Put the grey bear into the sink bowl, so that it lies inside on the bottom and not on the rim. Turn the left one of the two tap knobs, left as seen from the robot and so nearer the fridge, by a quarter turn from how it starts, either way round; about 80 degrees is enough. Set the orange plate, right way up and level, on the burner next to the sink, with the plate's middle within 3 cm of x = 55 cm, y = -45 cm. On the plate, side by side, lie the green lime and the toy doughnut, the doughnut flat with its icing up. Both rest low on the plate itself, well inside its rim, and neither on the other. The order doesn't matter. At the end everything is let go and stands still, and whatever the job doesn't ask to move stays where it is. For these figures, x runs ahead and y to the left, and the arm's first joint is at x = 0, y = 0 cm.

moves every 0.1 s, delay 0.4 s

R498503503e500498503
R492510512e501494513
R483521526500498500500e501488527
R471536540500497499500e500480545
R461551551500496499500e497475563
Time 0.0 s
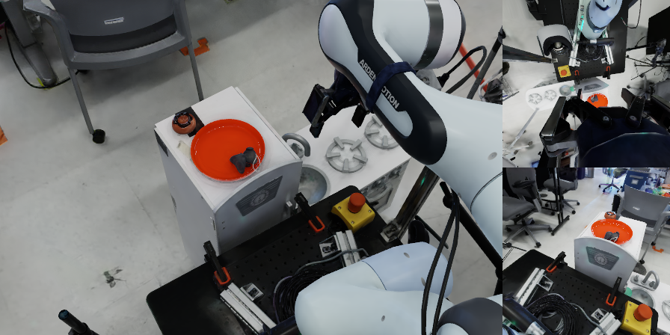C557 R535689387482597486412478457088e569629280

R453565557500496497500e489472577
R448576557500497495500e479473586
R446584554501497493500e468477589
R447588549503496491500e457483587
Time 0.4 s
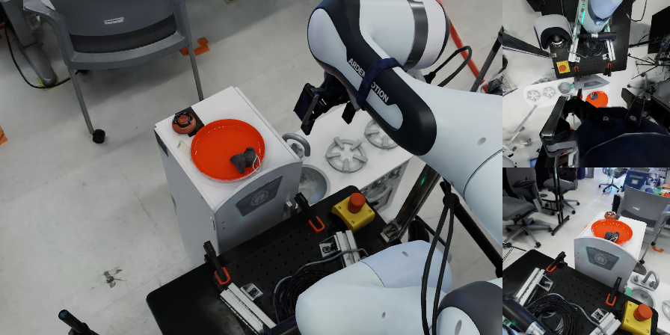C557 R530695394482598488414478455088e569627286

R451588543505495490500e448489581
R458584536506495490500e443495572
R465576530507495490500e442501560
R473564525508496490500e446505547
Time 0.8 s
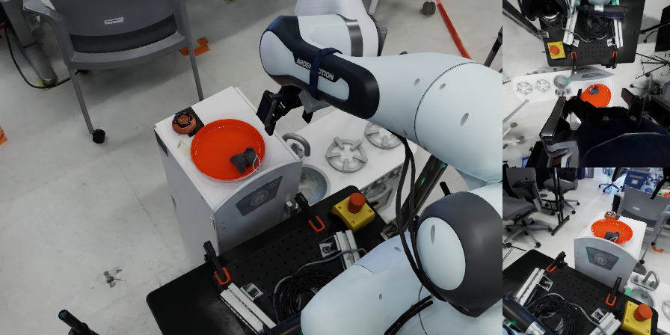C557 R514717409485598489415481450088e564620307

R481550520507497492500e454506535
R488533515506498494500e468506523
R494517511504499496500e482504513
R497505508503500498500
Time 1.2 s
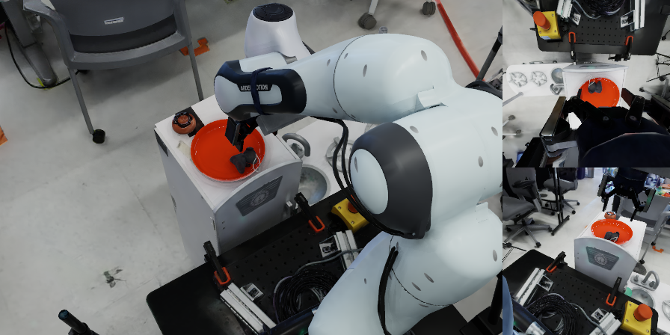C557 R500741418494600494418491444088e550618327

R498499507
R499497507
R499497506
R499497505
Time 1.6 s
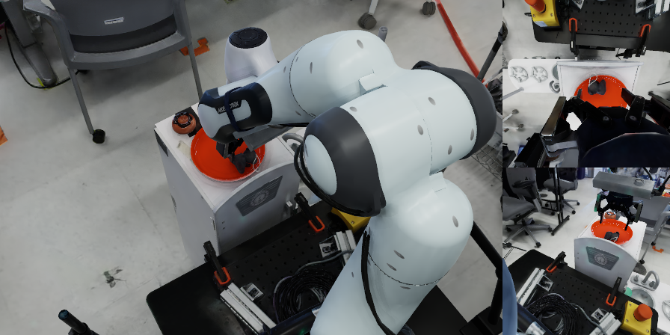C557 R496753421499600498419498441088e540619334

R499498504
R499499503
hold
hold
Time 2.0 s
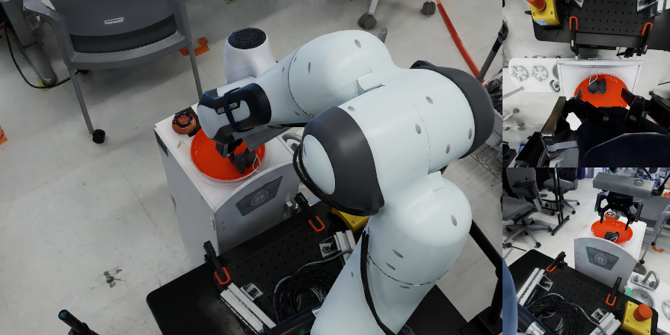C557 R496752421499600499419499441088e539619335

hold
hold
R499512502499500500491
R497523503499500500491
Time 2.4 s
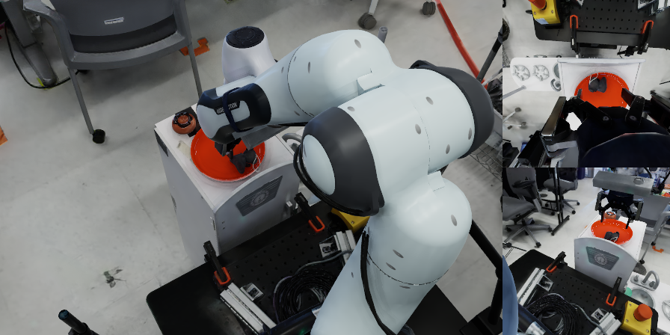C557 R495752422500600500419500442088e539619335

R496528503499500500492
R495529503
R496527502
R496524502
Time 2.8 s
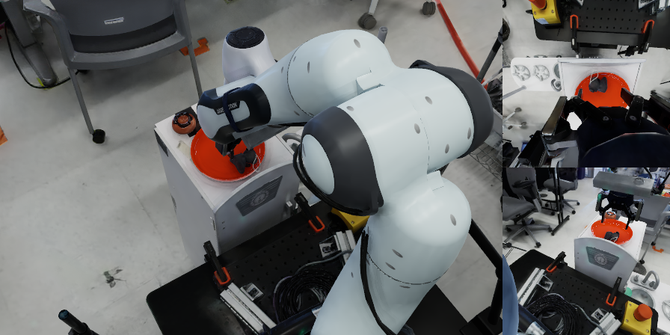C557 R496753422500600501419500442082e538619335

R496522501
R496521500
R496515500
R495510499
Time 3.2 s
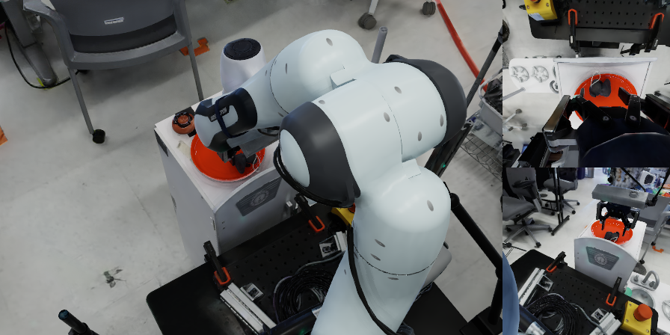C557 R496760423501600501418501443078e533621339

R495505499499498502460
R495502499499498502460
R495501499499499502460
R495501498499499502460
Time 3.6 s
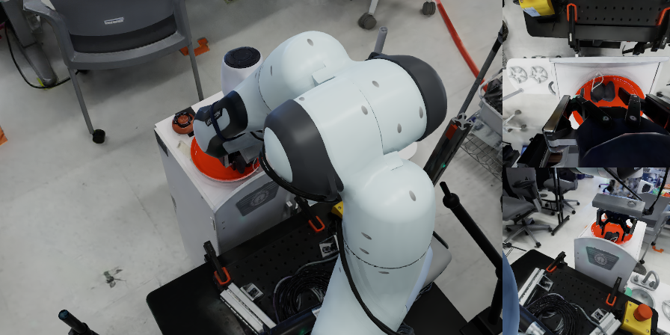C557 R496766424502600501418502443078e529623342

R496501498499499502460
R499501498499499501460
R501502499500500501465
R502502500500500500473
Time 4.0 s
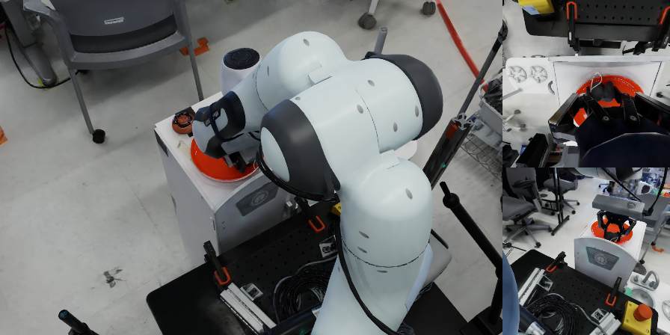C557 R495766424502600500418502442050e528623342

R502501500500500500473
R502501500500500500473
R502501500
hold
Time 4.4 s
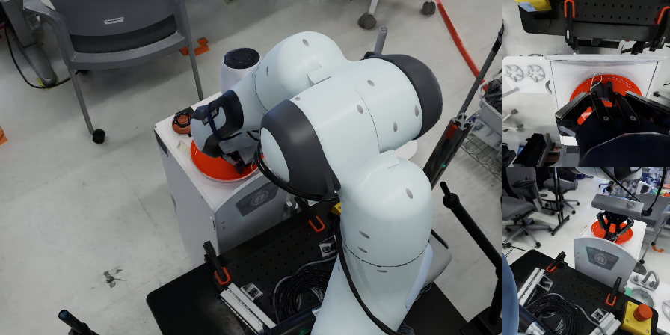C557 R494766423500600500419500441027e528623343

hold
hold
R501482499
R502462500
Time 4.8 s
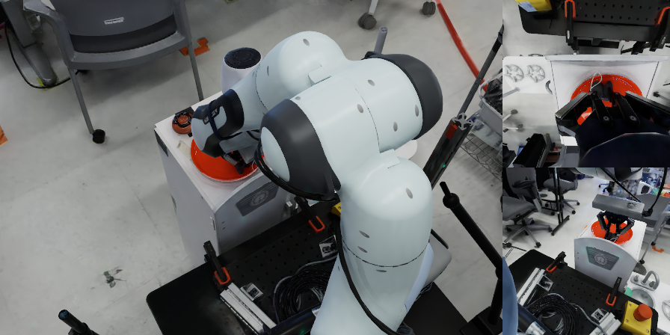C557 R494766424500600500419500441027e528623342

R506444502
R511430503
R511441501
R510459497
R508477494
R506489493
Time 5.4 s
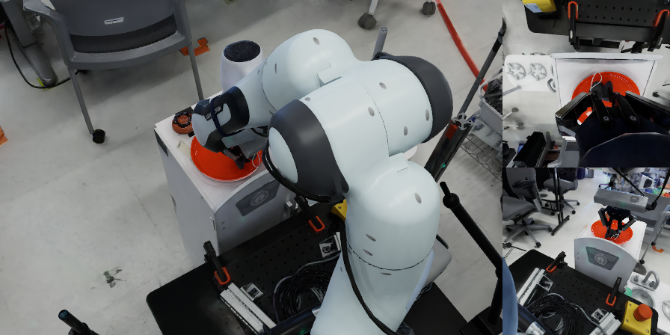C557 R495760425500600500420500440027e531622340

R505494493499502498490
R505494494499502498490
R504493495
R502493496
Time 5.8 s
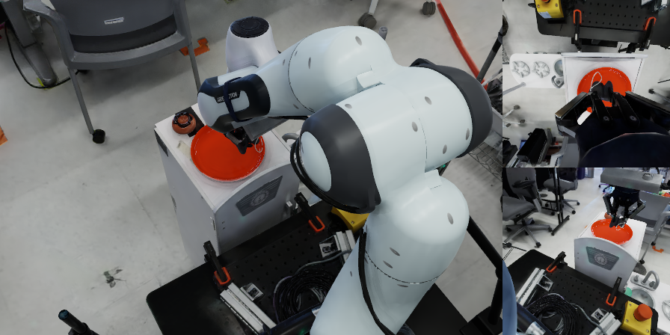C557 R496749426498600501420499440027e539619335

R500494497
R499497497
R499500498
hold
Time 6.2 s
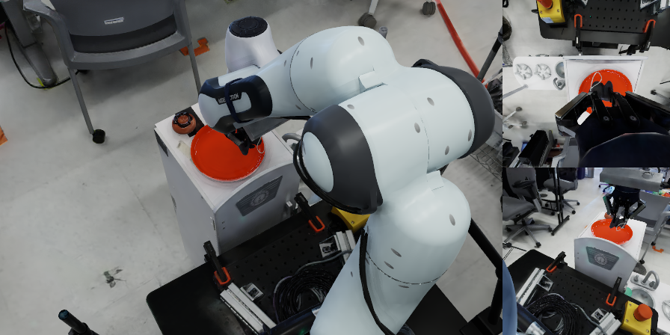C557 R497749425500600500419500442027e539619335

hold
R500501502
R500501502
R500501502
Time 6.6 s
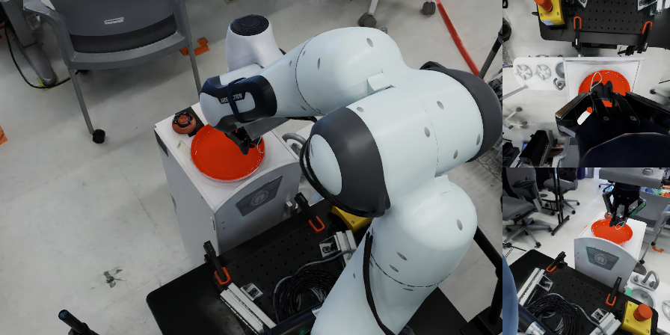C557 R497748424500600500419500442027e541619334

R500501502
R500501502
R500501502
R500501502
R511502512500504498490
R522504522500508496490
R531506532499512494490
R528506530499510494490
R530507532498511493490
R530508533498512492490
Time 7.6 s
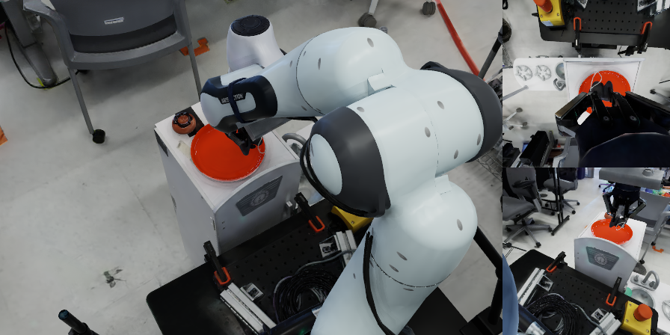C557 R498748425500600500418500443027e541619334

R534508535498514492490
R528507530498511493490
R529508531498511493490
R529508532497512493490
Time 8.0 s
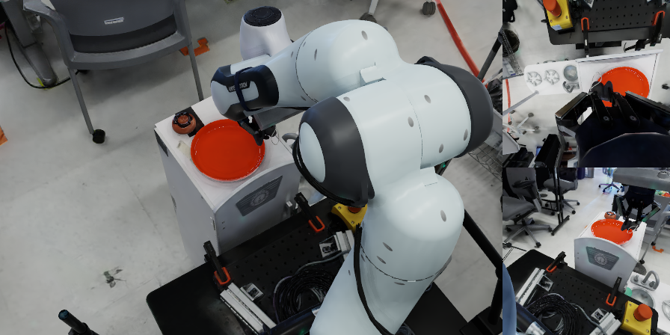C557 R507749433504600500412503452027e538620338

R532508535497514492490
R526508530497512494490
R526509531497512494490
R526511531497513495490
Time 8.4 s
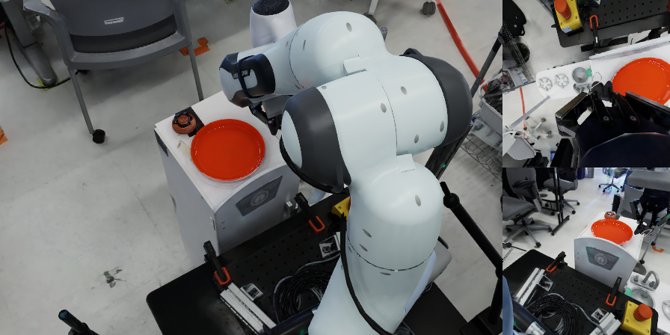C557 R516750441510600499408509463027e534622343

R530512534497515494490
R524511529497512496490
R524517529497513495490
R523523529497514495490
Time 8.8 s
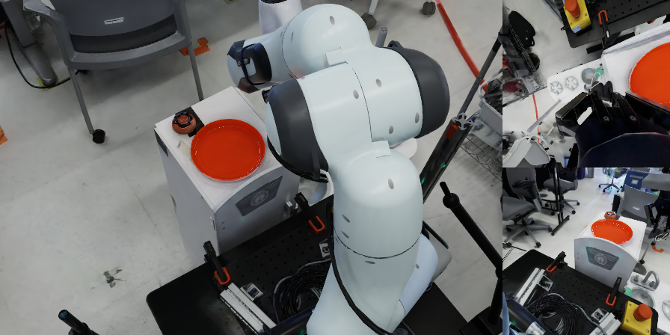C557 R526751449516599497405515473027e530625349

R526528530497515495490
R520525526497512496490
R517533522498510500490
R514539518500510504490
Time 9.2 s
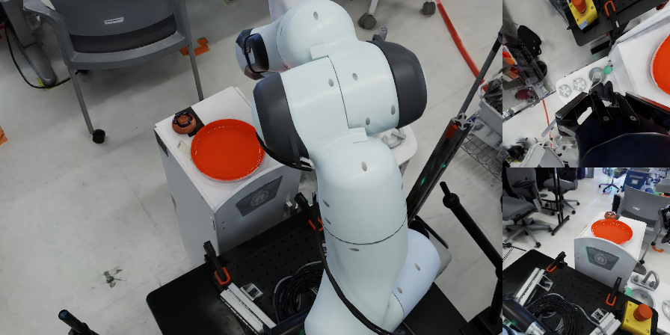C557 R535753457521598494403520485027e525630357

R513546516501510507490
R509540514501507507490
R505544511502506509490
R500547509503506511490
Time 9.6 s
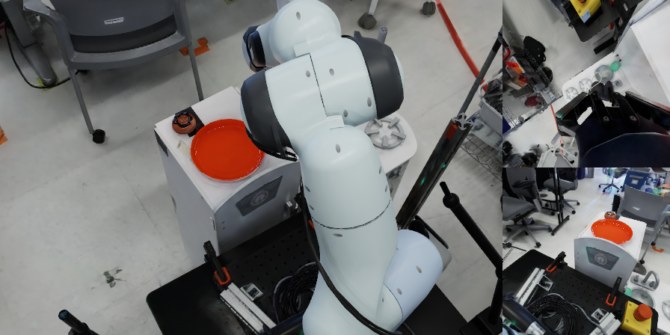C557 R542760463524597490403524496027e522637365

R498552506503506513490
R498544504503505511490
R499546502503505511490
R498548501504505511490
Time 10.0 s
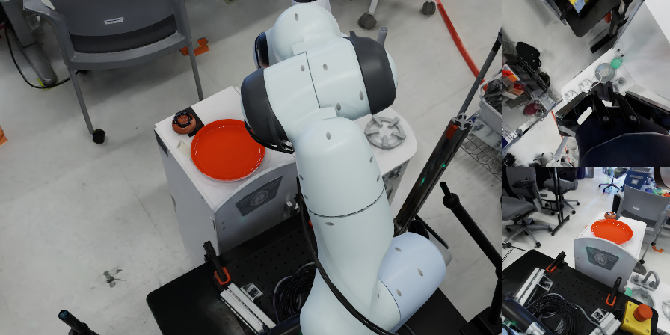C557 R546771465518598490402519505027e522643371

R496552499504506513490
R497544498503505511490
R499545498503505511490
R498546499504506511490
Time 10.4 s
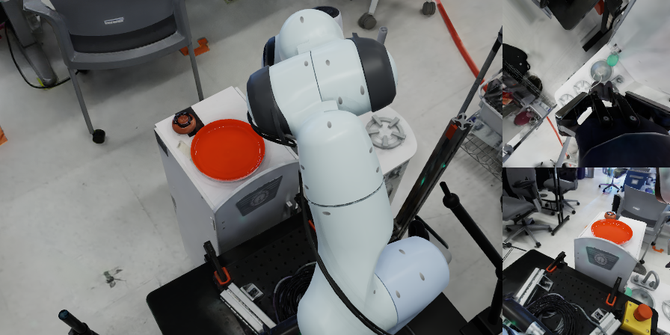C557 R547783466509599492401510512027e524647377

R497551499505507513490
R498543500504506511490
R499545499504506511490
R499546501505506511490
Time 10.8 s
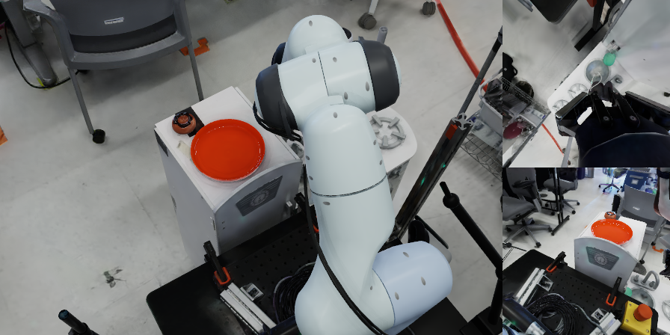C557 R547795465500600494402501518027e528653382

R497550503505507512490
R498543504504506510490
R498545505505506510490
R497547506505507511490
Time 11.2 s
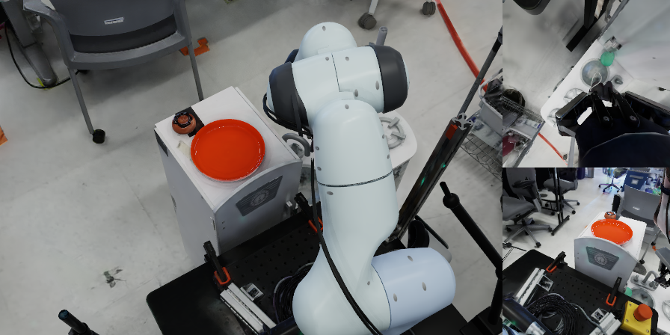C557 R548807463491600498403491524027e533658386

R495552506506508513490
R497544506505506511490
R497546507504505508490
R495547509504504506490
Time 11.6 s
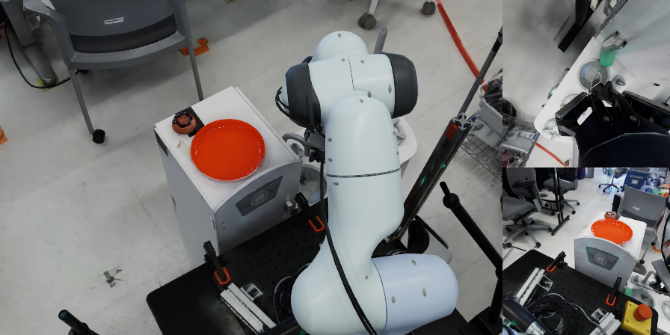C557 R548819462482598501406483530027e540665391

R491551510504503505490
R491544509504503504490
R491547509503502503490
R490548509503502502490
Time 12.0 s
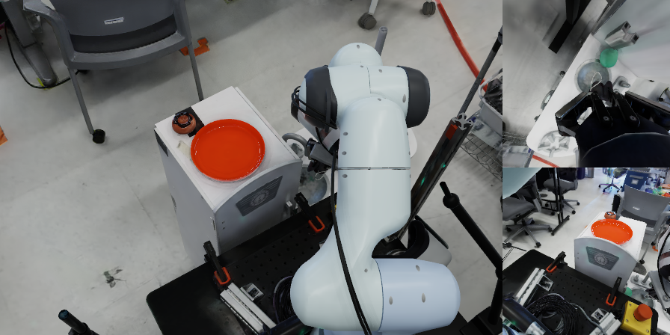C557 R548831461474597504409474534027e547675395

R490550510503502502490
R491542510503502502490
R491540510503502502490
R492536510503502502490
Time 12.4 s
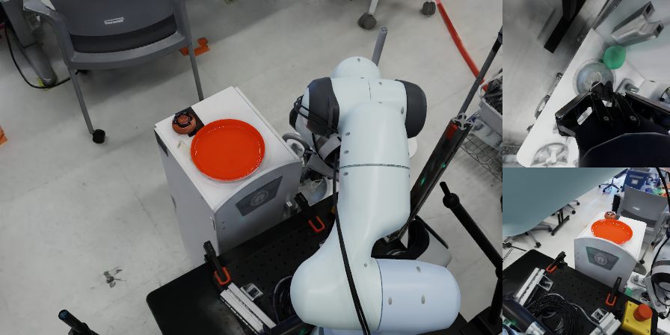C557 R546843461473596505410473534027e549685397

R491532510503502502490
R492529509503502502490
R494523508503502501490
R494520507502502501490
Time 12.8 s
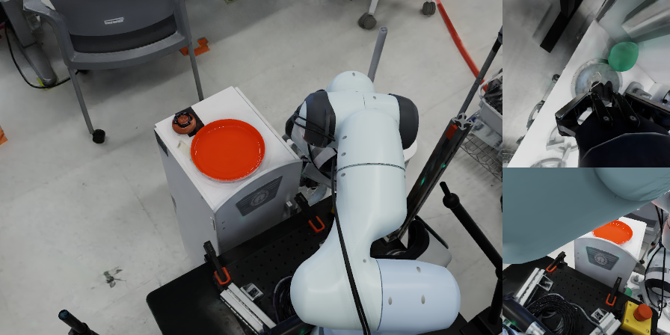C557 R544854461472596505410472534027e548695398

R494517507502502501490
R494516506502502501490
R494516505502502501490
R495517504501503501490
